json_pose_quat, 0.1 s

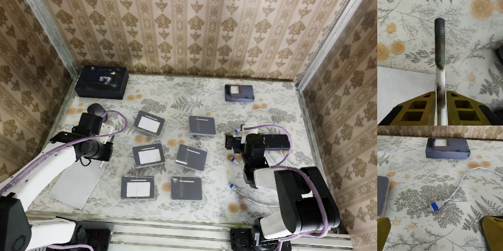R 376 -278 83, 89 -2 -45, -1 -100 3, 93. L 289 248 101, 35 -3 -94, -19 -98 -4, 8. Camera -83 -50 884, 53 -1 -85, 0 -100 1
{"right": {"position": [0.376, -0.278, 0.083], "rotation": [0.014, 0.851, 0.006, 0.525], "gripper": 0.093}, "left": {"position": [0.289, 0.248, 0.101], "rotation": [0.003, -0.979, 0.097, -0.178], "gripper": 0.008}}

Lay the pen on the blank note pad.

{"right": {"position": [0.376, -0.278, 0.084]}, "left": {"position": [0.268, 0.277, 0.104], "rotation": [-0.022, -0.972, 0.130, -0.195], "gripper": 0.000}}
